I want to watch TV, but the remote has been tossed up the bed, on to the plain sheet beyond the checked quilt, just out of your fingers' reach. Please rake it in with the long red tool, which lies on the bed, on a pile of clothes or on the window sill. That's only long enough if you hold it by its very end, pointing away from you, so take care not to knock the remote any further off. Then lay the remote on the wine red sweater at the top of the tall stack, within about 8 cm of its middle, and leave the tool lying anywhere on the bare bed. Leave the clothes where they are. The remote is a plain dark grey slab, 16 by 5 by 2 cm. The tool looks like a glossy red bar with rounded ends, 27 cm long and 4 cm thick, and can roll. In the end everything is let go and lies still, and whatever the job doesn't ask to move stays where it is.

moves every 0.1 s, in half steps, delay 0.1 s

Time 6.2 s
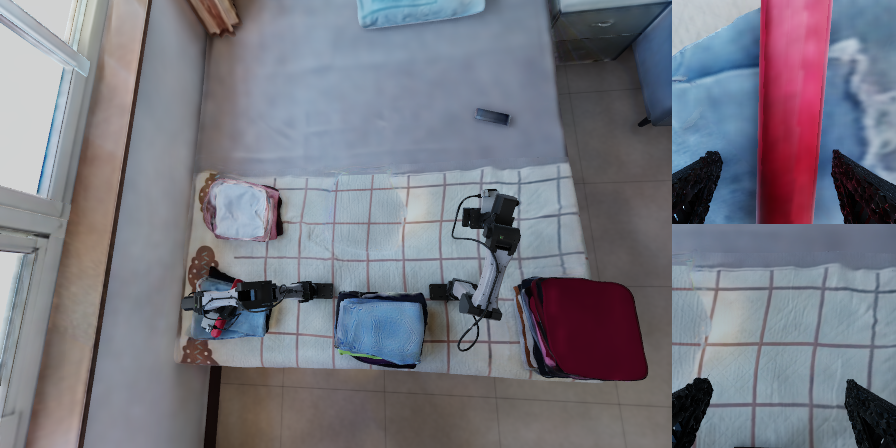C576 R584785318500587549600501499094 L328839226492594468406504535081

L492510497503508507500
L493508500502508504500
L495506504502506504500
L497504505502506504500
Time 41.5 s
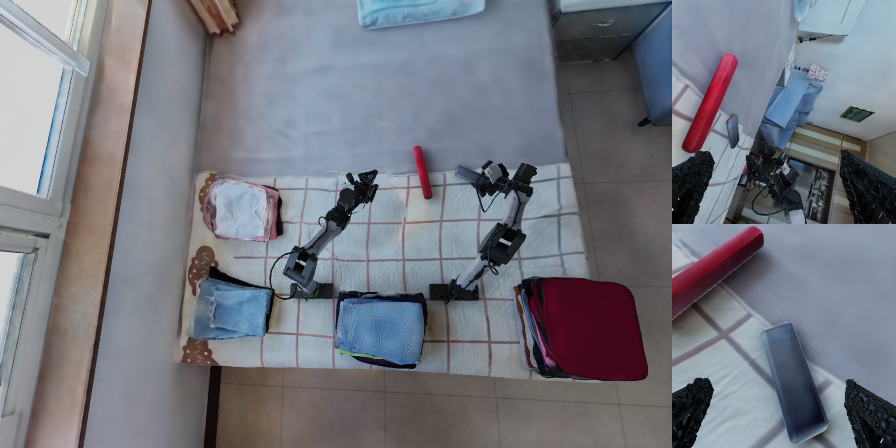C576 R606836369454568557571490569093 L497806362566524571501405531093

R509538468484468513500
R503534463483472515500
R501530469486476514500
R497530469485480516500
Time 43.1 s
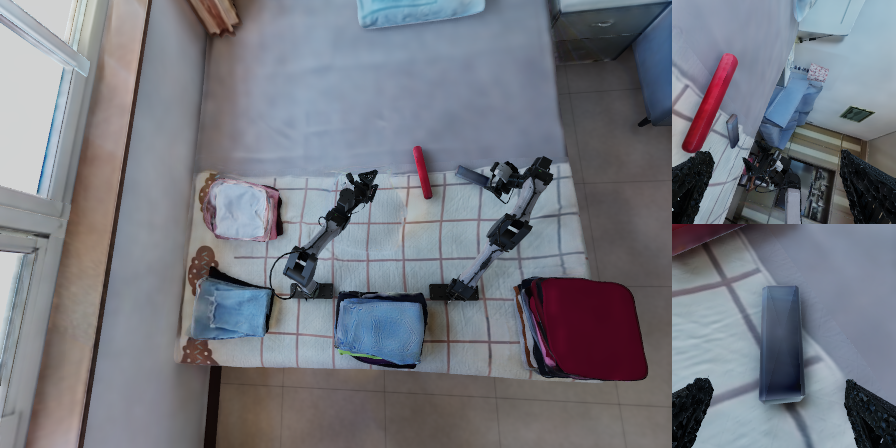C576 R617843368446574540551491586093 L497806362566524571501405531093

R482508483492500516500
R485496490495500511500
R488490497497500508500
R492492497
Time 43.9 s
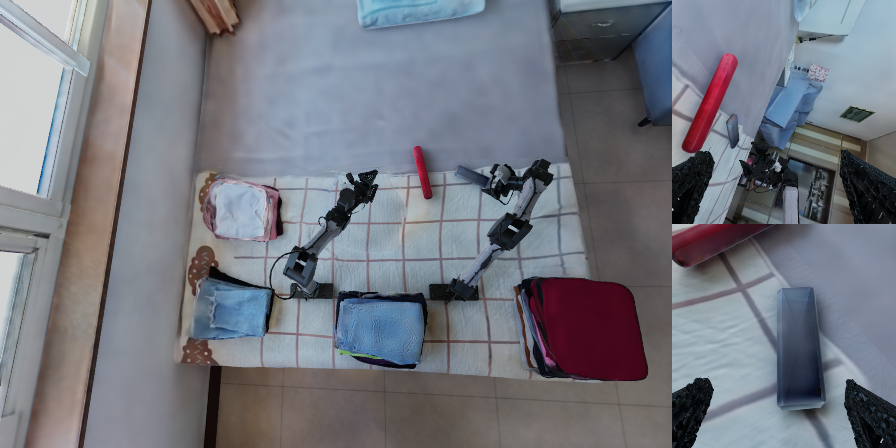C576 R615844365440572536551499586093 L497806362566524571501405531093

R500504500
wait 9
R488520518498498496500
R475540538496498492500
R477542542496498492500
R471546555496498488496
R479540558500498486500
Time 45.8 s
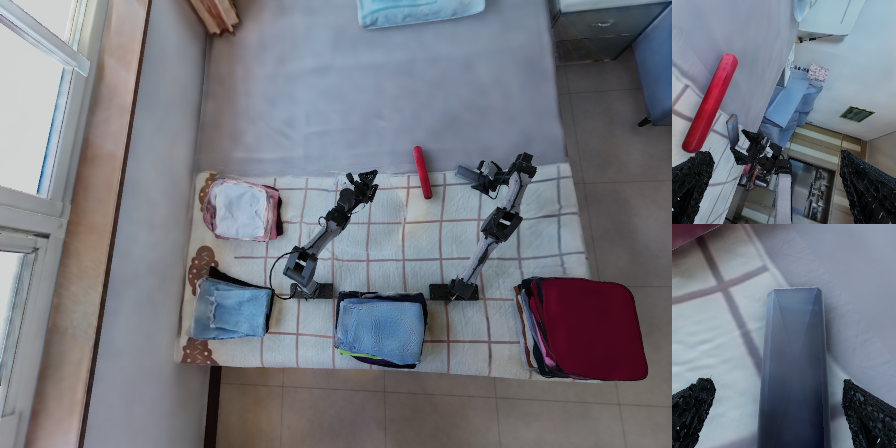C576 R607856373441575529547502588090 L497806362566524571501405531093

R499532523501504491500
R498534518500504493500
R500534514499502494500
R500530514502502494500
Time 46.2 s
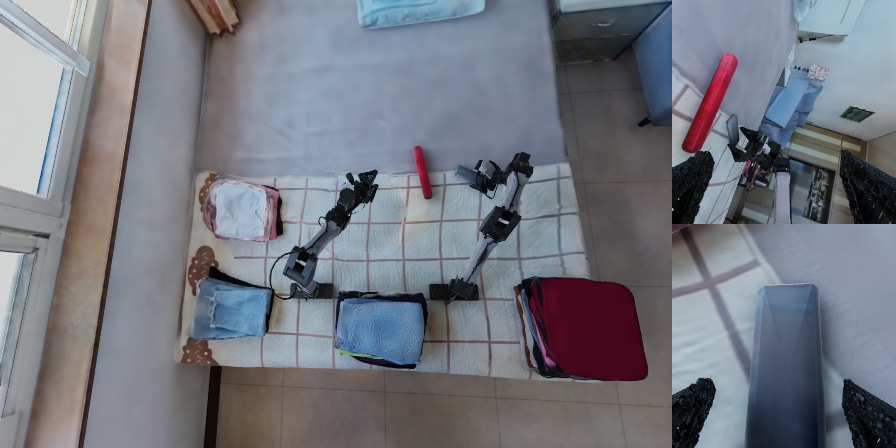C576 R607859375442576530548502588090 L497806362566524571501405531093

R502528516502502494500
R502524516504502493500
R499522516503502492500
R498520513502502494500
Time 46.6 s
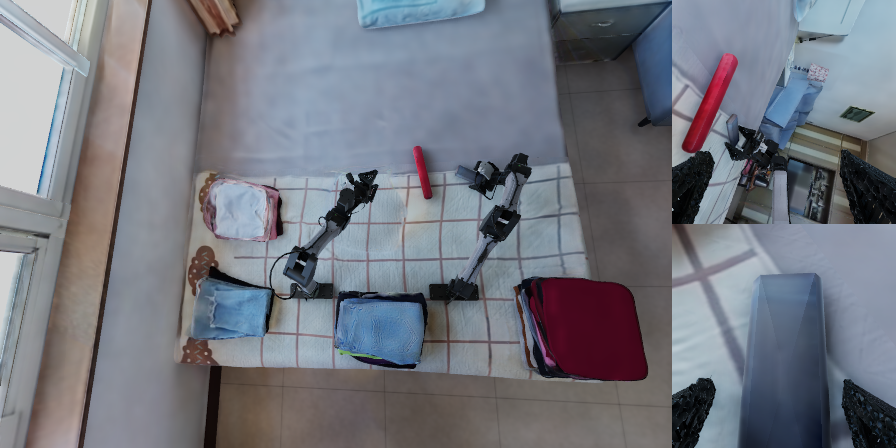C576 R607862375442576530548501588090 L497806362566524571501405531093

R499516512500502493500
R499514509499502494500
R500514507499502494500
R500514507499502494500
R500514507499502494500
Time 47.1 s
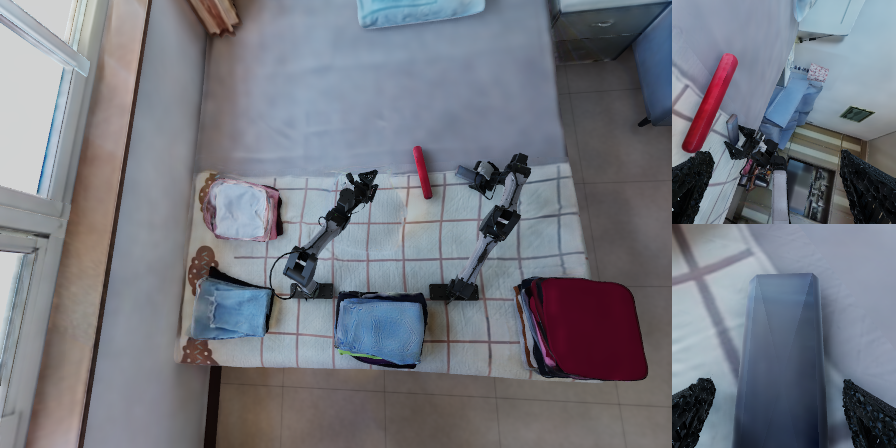C576 R607863376442576531548500588090 L497806362566524571501405531093

R498514506498502496500
R501514503
R499514502
R500514500
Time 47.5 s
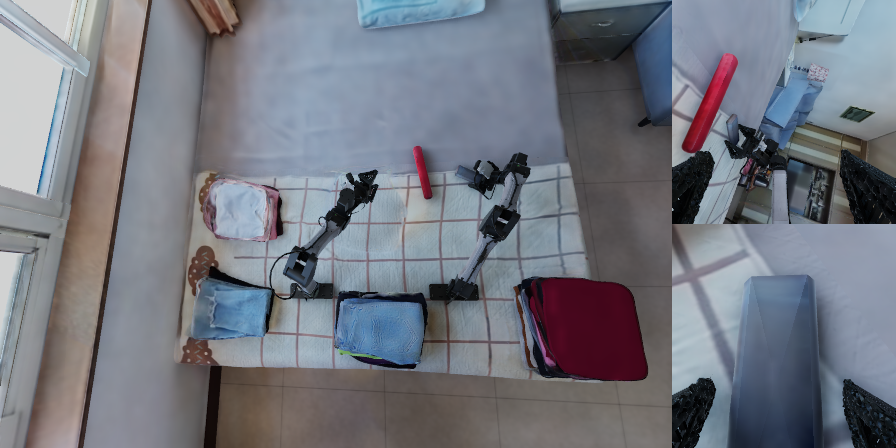C576 R607863377443576532548500588090 L497806362566524571501405531093

R500514500
R500514500
R500514500
R500512500
R501512498
R501512498
R501512498
R501512498498500496460
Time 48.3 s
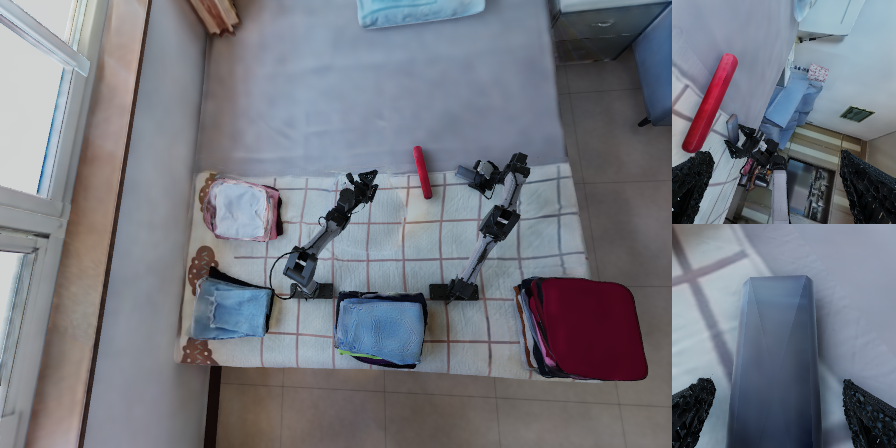C576 R606863377443576532549500587090 L497806362566524571501405531093

R501512498498500496460
R501512498498500496460
R505512496496500495460
R505512496496500495460
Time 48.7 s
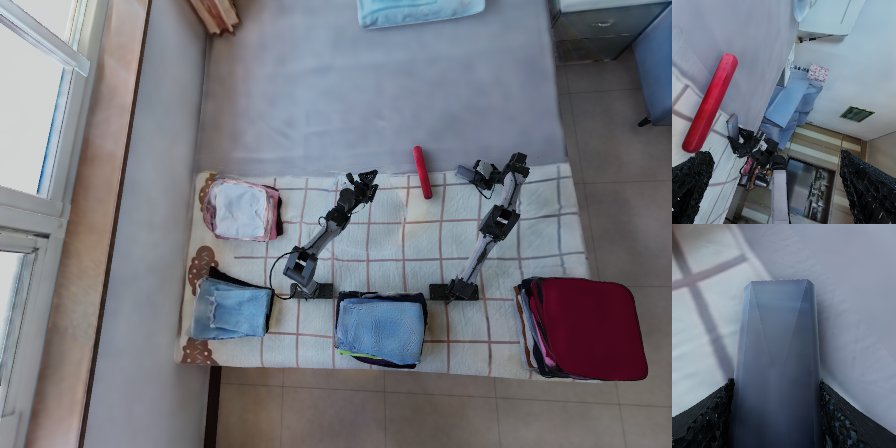C576 R606863377442575532549500587054 L497806362566524571501405531093

R505512496497500493460
R503490492499500497490
R501468488499500502490
R500442486501500503490
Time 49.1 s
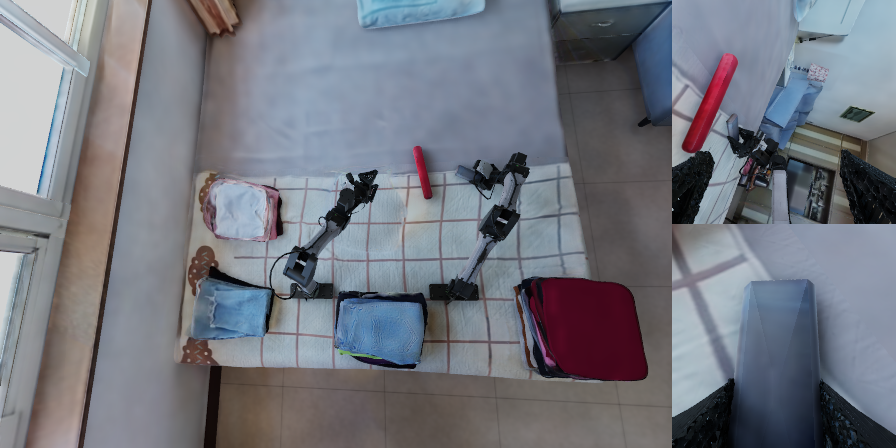C576 R606863377442575533549500587054 L497806362566524571501405531093

R498416482502500504490
R497388476
R497358472504500505490
R496332473508502506490
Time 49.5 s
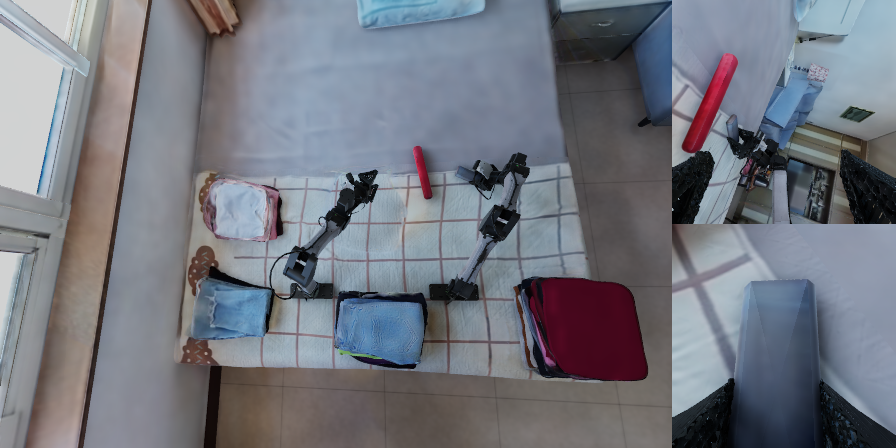C576 R605862376442576530549503587054 L497806362566524571501405531093

R501338488517502504490
R502354497519500503490
R501346496519502503490
R501366496517502504490
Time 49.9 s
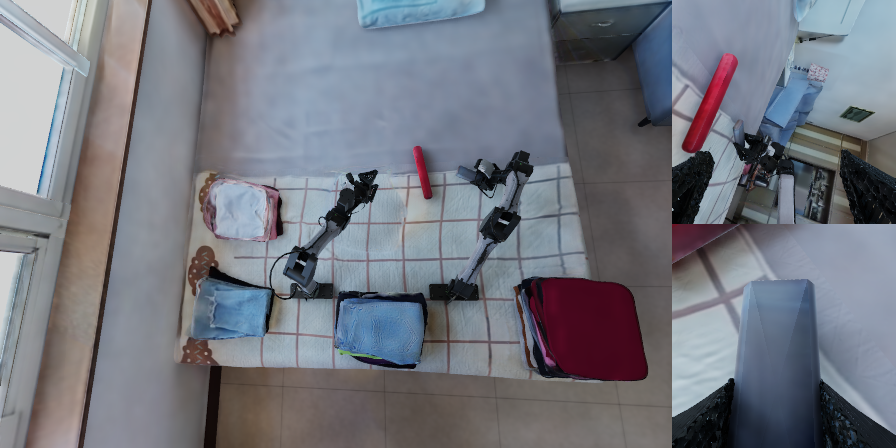C576 R604853374442576529549504587054 L497806362566524571501405531093

R498380492517502504490
R501390496517500504490
R501394496517502504490
R501400496517502504490
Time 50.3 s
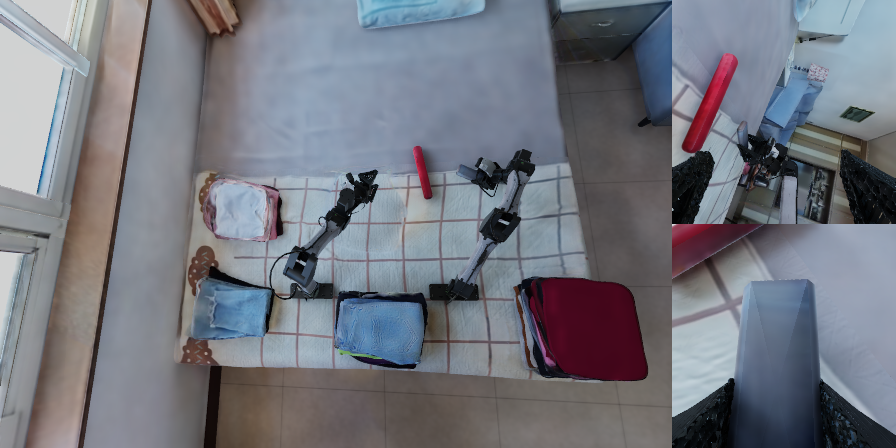C576 R604850373442576529549504587054 L497806362566524571501405531093

R501402498517500504490
R499408497517500504490
R500426500514500504490
R500452500512500503490
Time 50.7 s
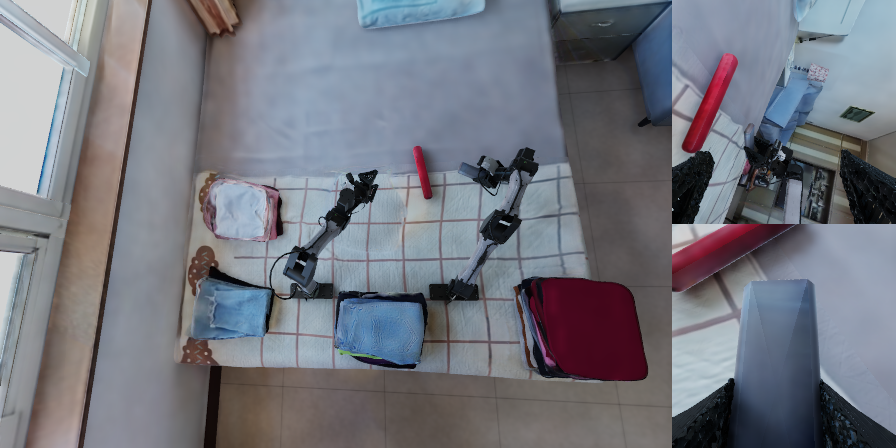C576 R604842373442575532550502587054 L497806362566524571501405531093

R498480503506498502490
R498502503
R499512502
R499516502
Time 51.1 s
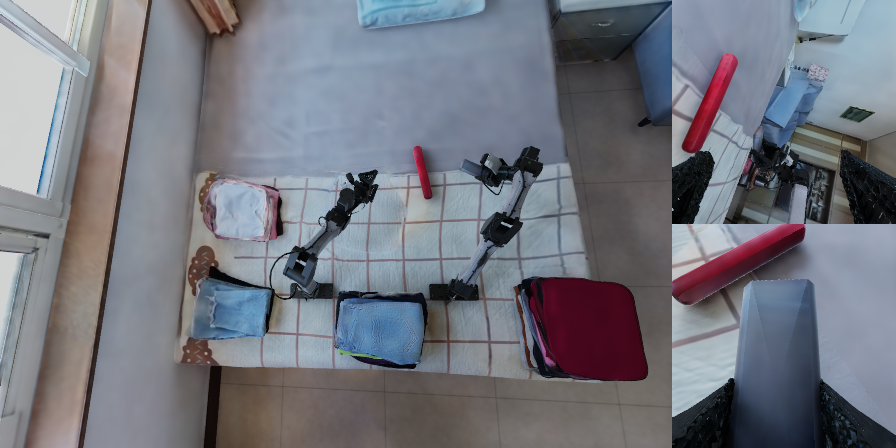C576 R604836373441573535550499587054 L497806362566524571501405531093

R499516502
R499516502
R501516503
R501516503
R502516501
R502514501
R502514501
R511488498501508498490
R522462493504514498490
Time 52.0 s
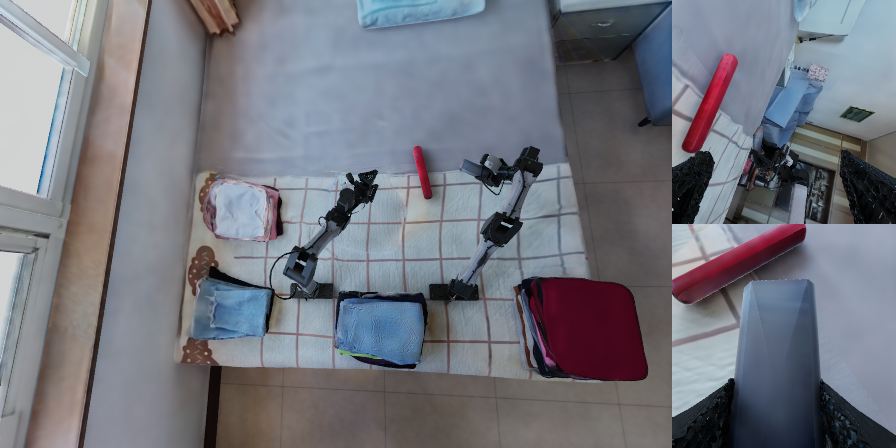C576 R604836373441573535549498587054 L497806362566524571501405531093

R534418484507526493490
R552360479516536487490
R569318469521546483490
R577306460522552481490
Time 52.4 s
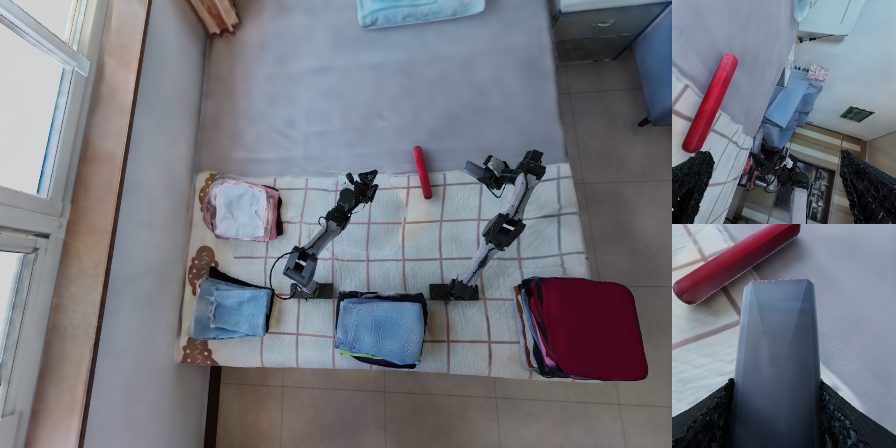C576 R609828369446573542559498580054 L497806362566524571501405531093

R582328441515562484490
R588354429508568488490
R588376421503570492490
R587384423504570493490
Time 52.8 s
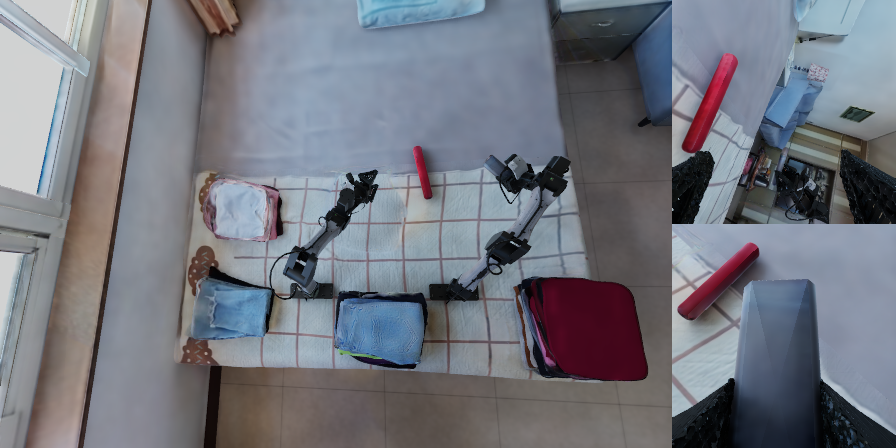C576 R619807360461573556577493563054 L497806362566524571501405531093

R583394414504572493490
R582398405504574493490
R587398394504578493490
R591398385506582492490
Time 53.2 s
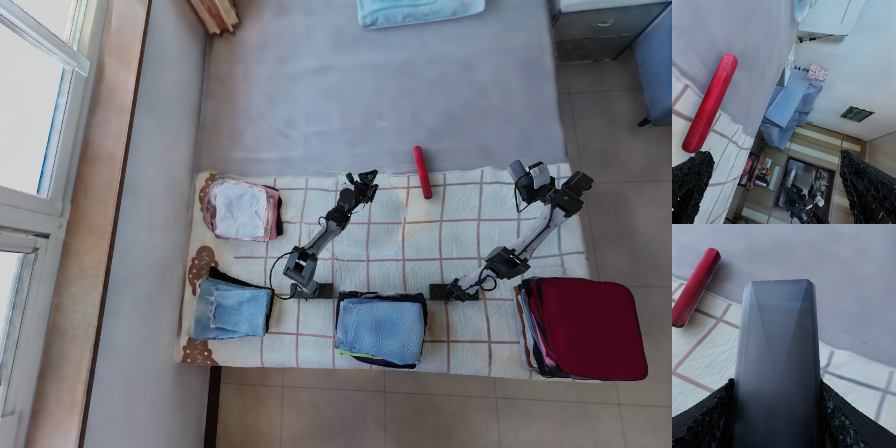C576 R631795346480574565594495534054 L497806362566524571501405531093

R588406378506584492490
R583416375504584493490
R577422376504582493490
R571428374504580493490
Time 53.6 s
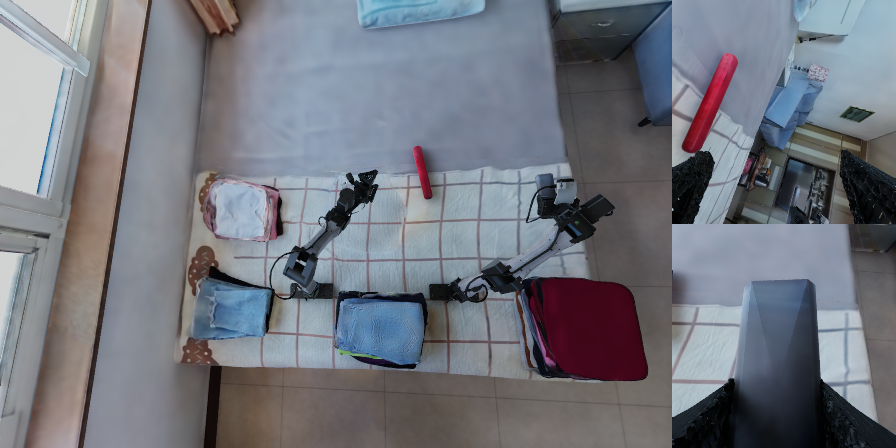C576 R644784327506574567600496497054 L497806362566524571501405531093

R561436368504580493490
R553440362503582492490
R542442357503582492490
R537444354504582491490
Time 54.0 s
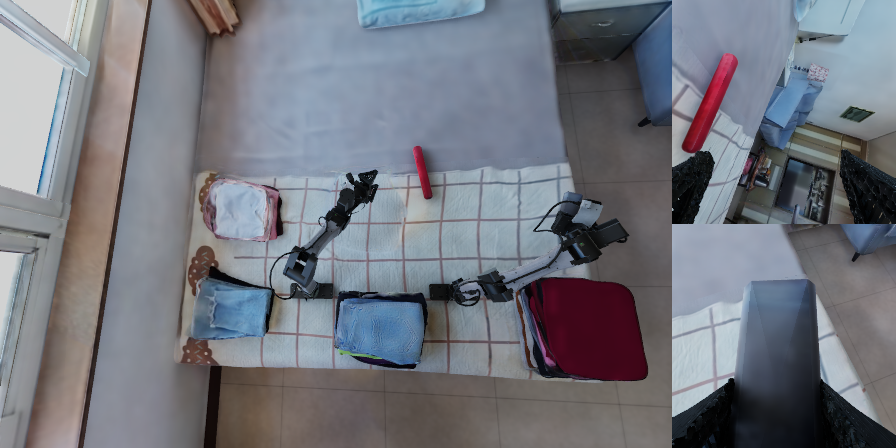C576 R653778308529574561592497460054 L497806362566524571501405531093

R530450345504584493490
R527454340504586493490
R519458340504586491490
R512462340504586491490
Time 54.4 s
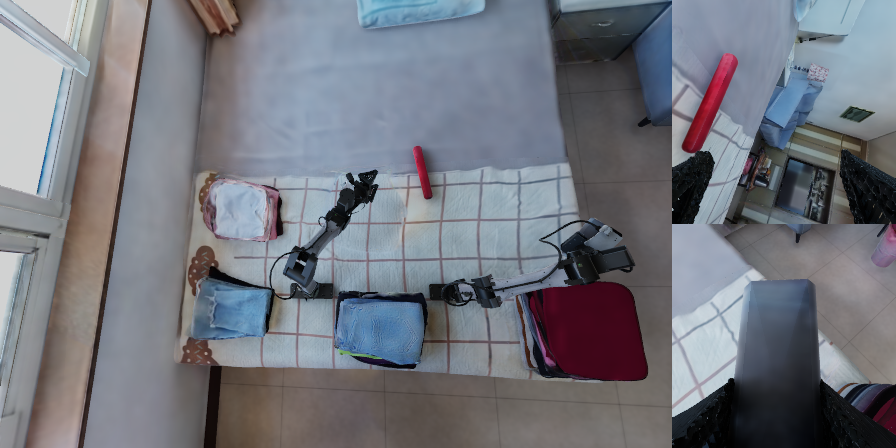C576 R659774285549574546570498429054 L497806362566524571501405531093

R504464342502586489490
R501464342501584488490
R492472346501582488490
R486476347501580488490
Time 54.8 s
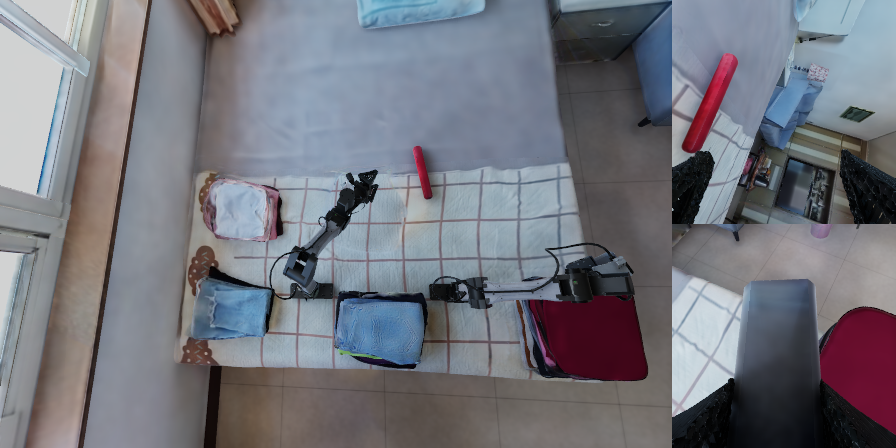C576 R660772262561575525538500407054 L497806362566524571501405531093

R478478349499580487490
R475478349497580486490
R473478360496576485490
R473476367494572484490
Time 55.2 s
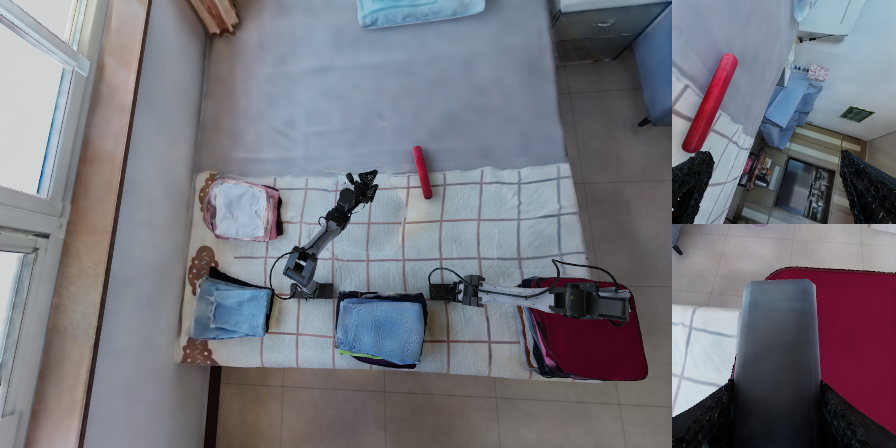C576 R657774241564577504503503400054 L497806362566524571501405531093

R480472389492560483490
R484468405491552482490
R491462437489536481490
R497460457487526480490
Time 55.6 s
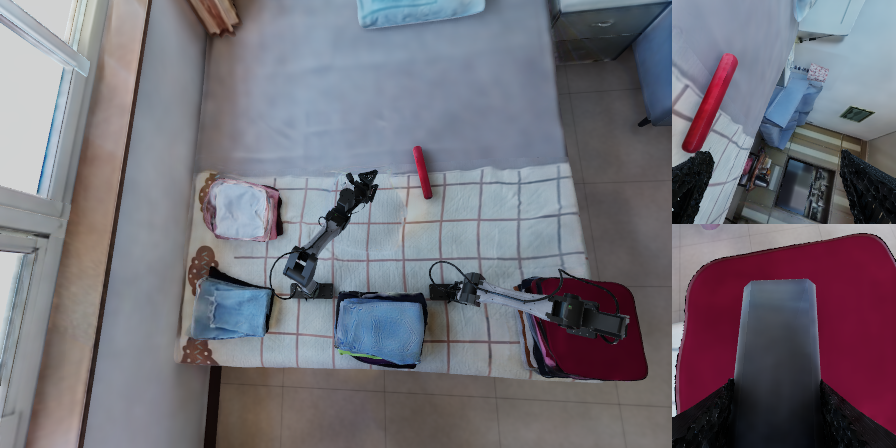C576 R654776227561579489478503402054 L497806362566524571501405531093

R499460468487518480490
R500460471487516480490
R502460472487516480490
R500460474487516480490
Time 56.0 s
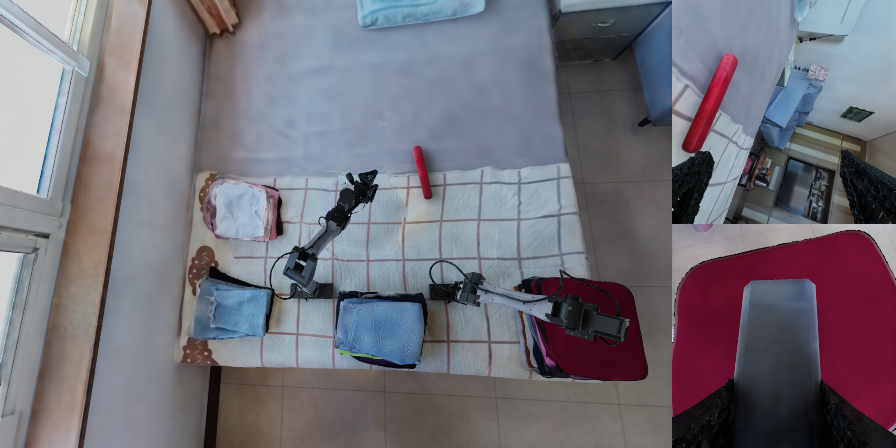C576 R654776225560579486475503403054 L497806362566524571501405531093

R502460475489514481490
R505466482492510483490
R509478487493506488490
R510490492497502493490
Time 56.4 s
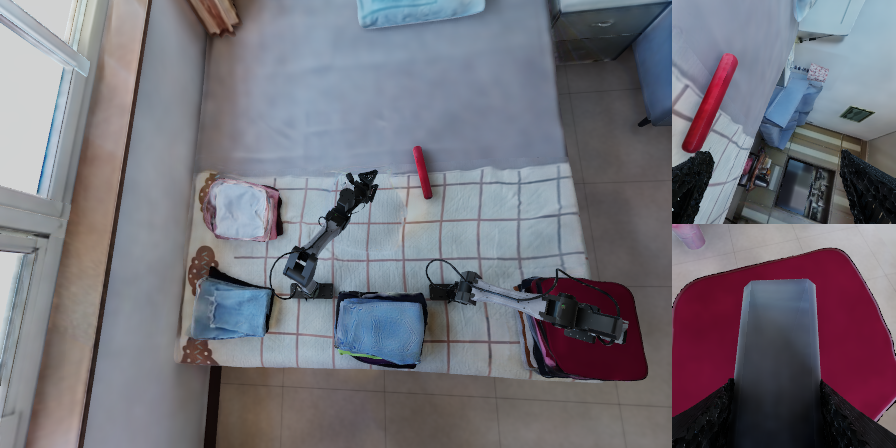C576 R653772223564574480470501405054 L497806362566524571501405531093

R507498497
R504502501
hold
R501504503
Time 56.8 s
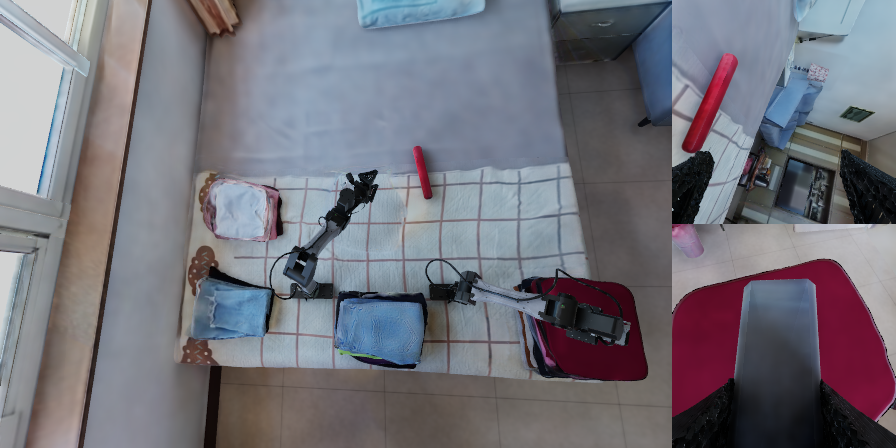C576 R654771222566572478469500405054 L497806362566524571501405531093

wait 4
R514528497501498506490
R527556492503498509490
R527554492503498509490
R534554489502498508490
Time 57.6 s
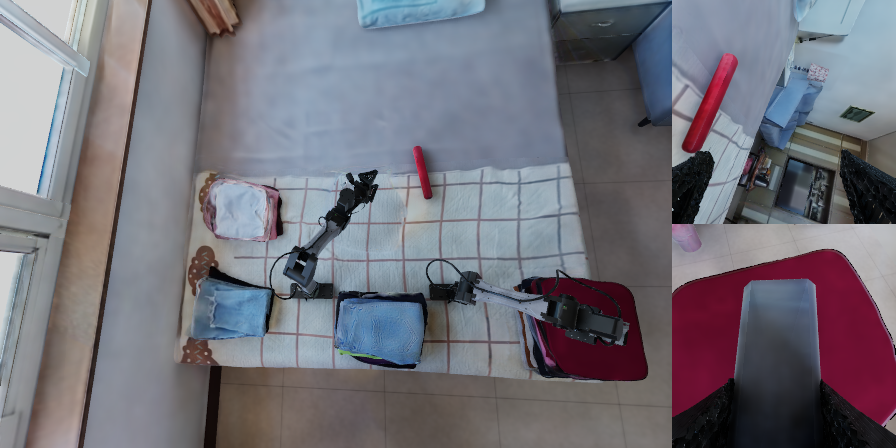C576 R655776222563574479469500405054 L497806362566524571501405531093

R539550488500498507490
R538548489500496507490
R533550490500496507490
R528542494
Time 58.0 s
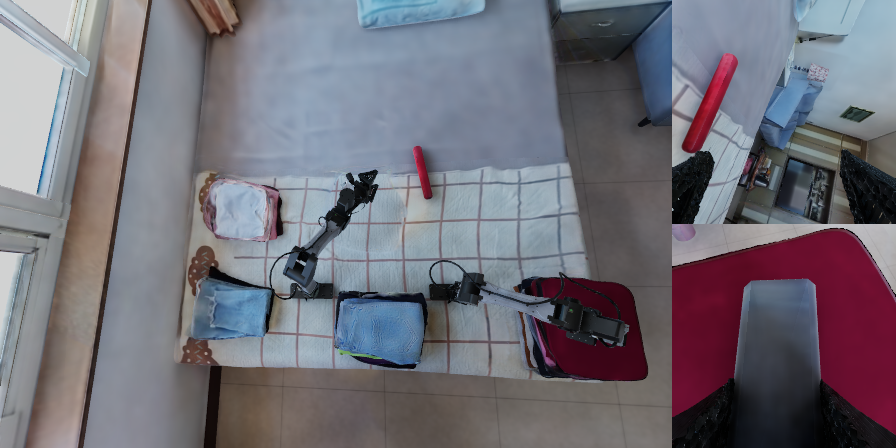C576 R658784220560577480468500405054 L497806362566524571501405531093

R523538494
R521530494499496502490
R518524498
R516522498
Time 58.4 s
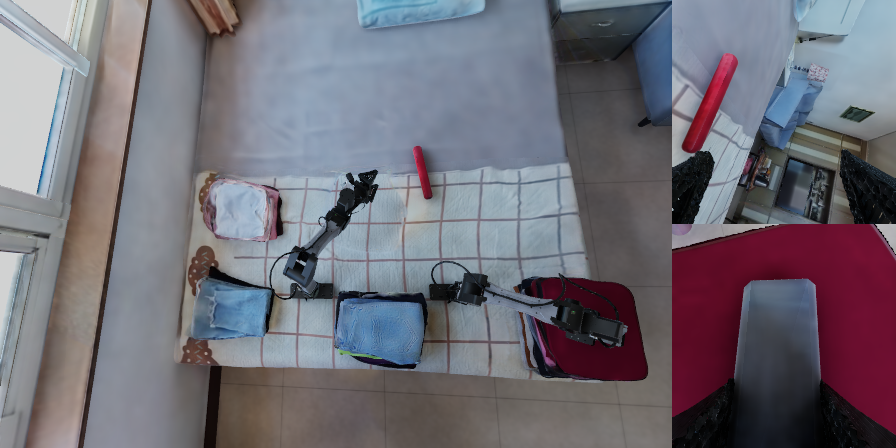C576 R660789219559578480468500405054 L497806362566524571501405531093

R513524499
R512522501
R510518499
R509516501
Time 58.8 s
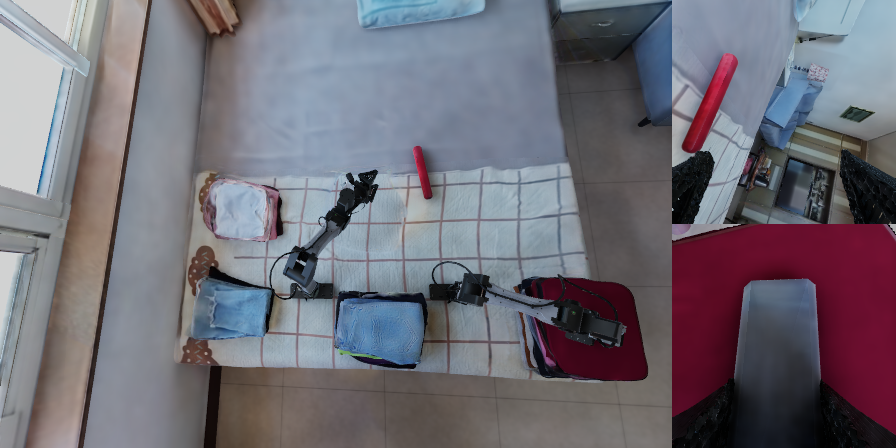C576 R662792219560578480468500405054 L497806362566524571501405531093

R503514502
R499514504
R497512505501496506490
R497512505501496506490
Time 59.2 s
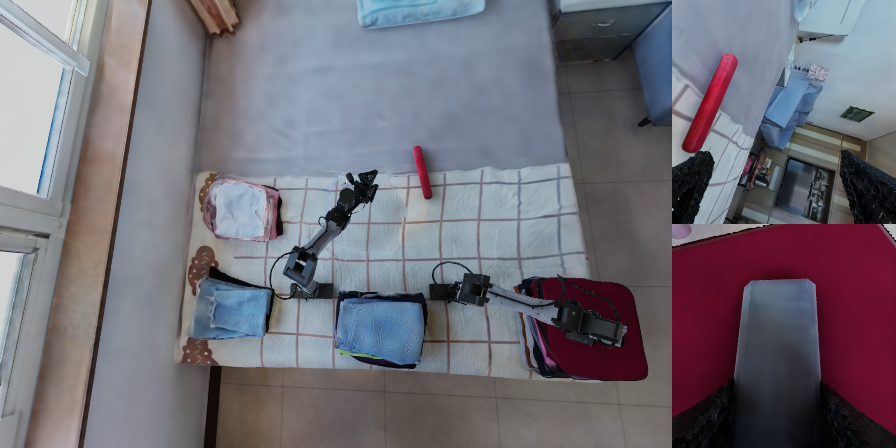C576 R663793218561577480468500405054 L497806362566524571501405531093

R497512505501496506490
R497512505501496506490
R497512505501496506490
R497512505501496506490
R497512505501498506490
R497512505501498506490
R497510505
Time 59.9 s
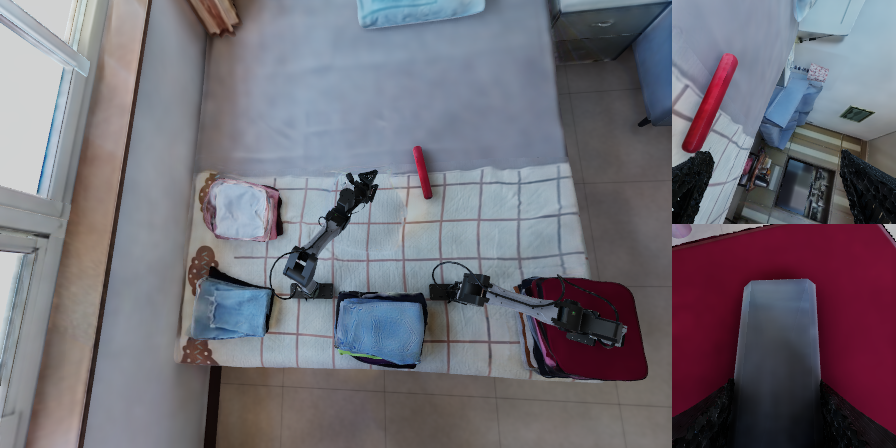C576 R663793218561577480469499405054 L497806362566524571501405531093

R497510505
R495510504
R496510502
R496510502
R496510502
R496510502
R496510502
R496510502
R496510502
R494508501
R496508499
R497508501
R499506502
R499506502
R497506501
R497504501
R497504501
R497504501
R497504501
R499504502
R499504502
R497504501
R497504501
R497504501
R499504502
R497504501
hold
R497504501502500501509
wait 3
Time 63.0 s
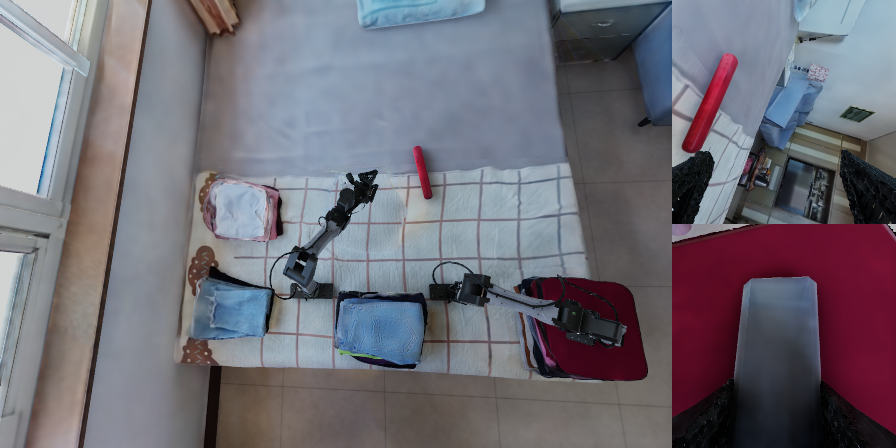C576 R663794218560577480469499405054 L497806362566524571501405531093

hold
R500500500500500500524
R500500500500500500524
R500500500500500500514
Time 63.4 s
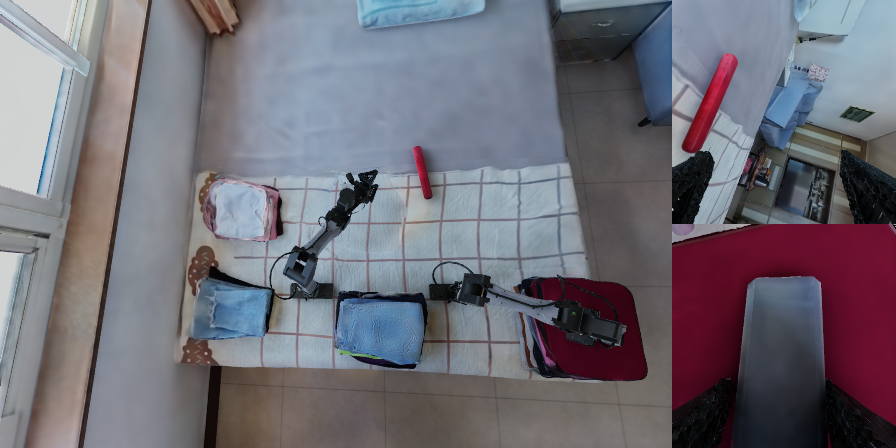C576 R663794220561577482471501404071 L497806362566524571501405531093

R499500490
R498498489497506501500
R498498489497506501500
R492480490497506501511
R484460492497506501511
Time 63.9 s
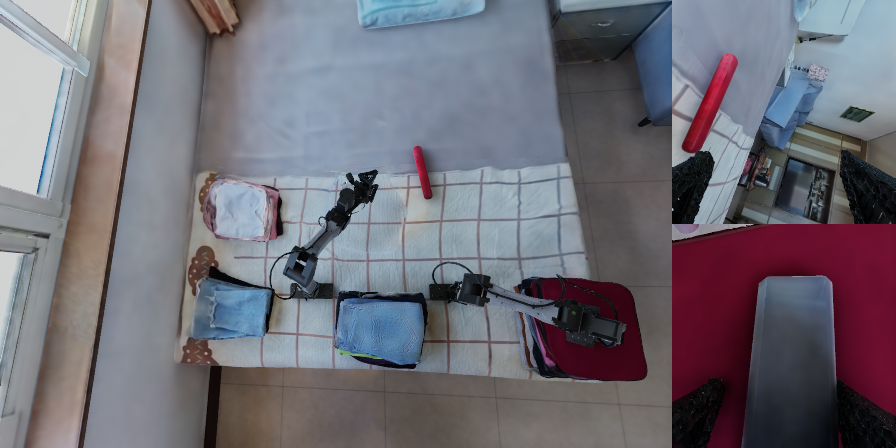C576 R663794221561578484472501404080 L497806362566524571501405531093

R470434495496506499512
R459410492493508496507
R447380496490510486500
R449356497486510474500
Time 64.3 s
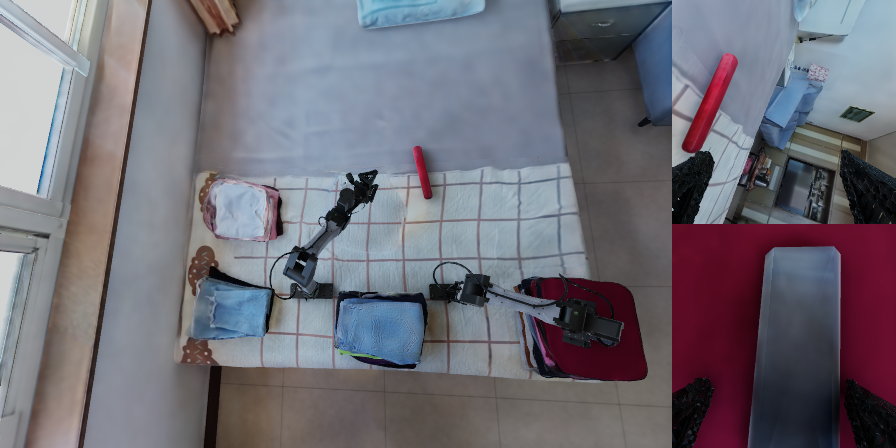C576 R657792223553584488473503404093 L497806362566524571501405531093

R444340501483508465500
R457362496483508465500
R449354497480510461500
R467380492481510463500
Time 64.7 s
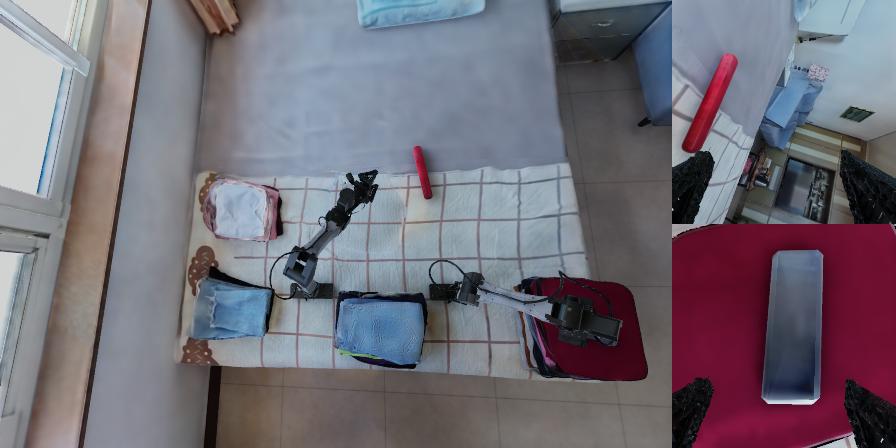C576 R649781226554583487473503404093 L497806362566524571501405531093

R483396489483508465500
R494414484483508467500
R503418481483510467500
R507414478483510465500
